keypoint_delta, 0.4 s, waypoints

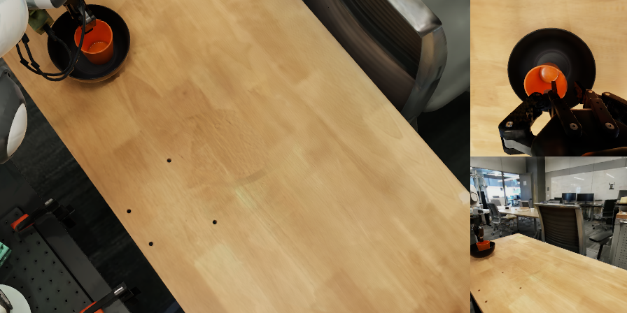R -308 1378 703, 6 99 -9, -60 11 80, 32. Camera 1478, 0 96 29, 100 0 0

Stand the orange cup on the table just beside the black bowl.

R504527498484503527522496475
